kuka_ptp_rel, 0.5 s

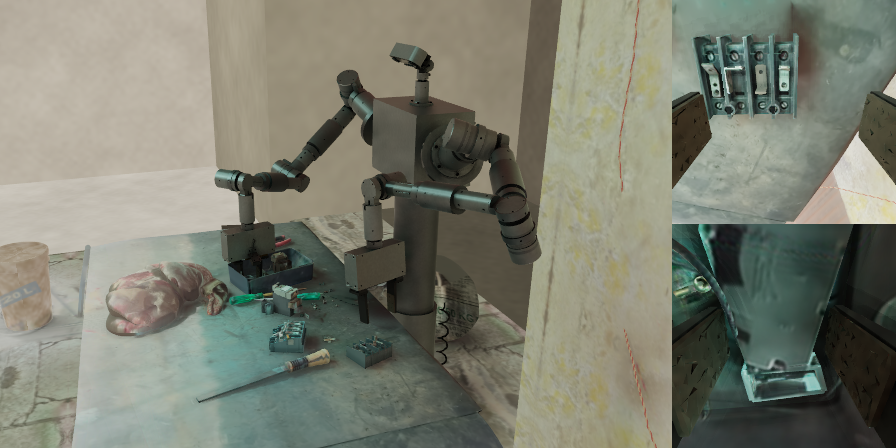R joints 155 -109 -97 -54 20 106 -62, 473 -26 20, 0 1 -100, 97 22 0, 49. L joints 65 38 -51 -132 -66 90 0, 270 440 107, -3 11 -99, -95 -31 0, 77. Camera 849 1741 846, -32 -88 -34, -94 34 0

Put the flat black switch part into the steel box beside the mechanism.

R: PTP_REL {A1 0.40, A2 -1.07, A3 3.11, A4 -1.63, A5 -2.87, A6 2.59, A7 -1.08}
R: GRIP(47.3)
L: GRIP(77.6)
